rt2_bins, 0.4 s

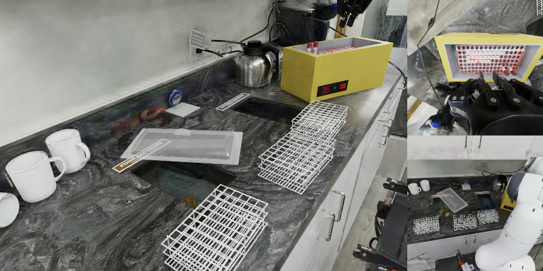R 544 -410 240, 21 -9 -97, 36 93 -1, 32. Camera 105 671 414, 66 -57 -49, -68 -73 -7

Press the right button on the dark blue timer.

0 133 134 132 126 123 129 164
